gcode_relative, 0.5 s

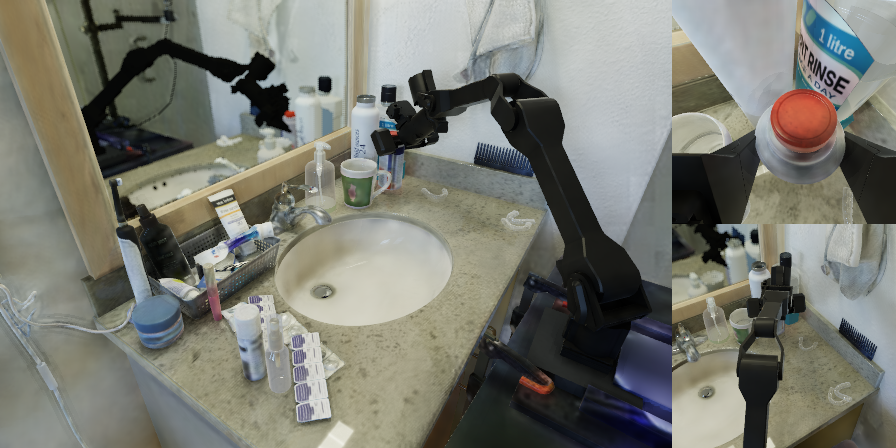R 532 -372 125, 69 -29 -66, -40 -92 -1, 53. Camera 63 551 496, 50 -71 -51, -82 -57 0

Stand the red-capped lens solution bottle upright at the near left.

G91 G1 X0.7 Y-0.6 Z1.6 A0.0 B0.0 C0.0 S45.7
